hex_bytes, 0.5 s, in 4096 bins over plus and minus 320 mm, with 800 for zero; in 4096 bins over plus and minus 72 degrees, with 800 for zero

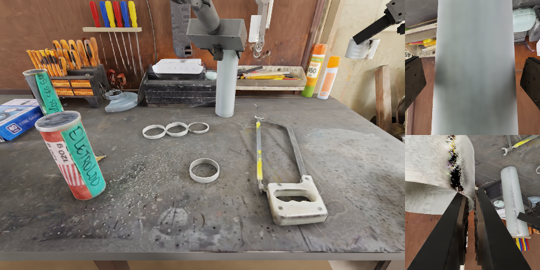R 427 49 579, -43 70 56, -79 1 -62, 4. L 81 106 697, 33 50 80, -92 0 38, 78. Base. Head 0 32. Camera 342, 0 53 85, 100 0 0

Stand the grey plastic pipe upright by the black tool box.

800800800800800800FFF7FC8007A5800800800000800800800800800
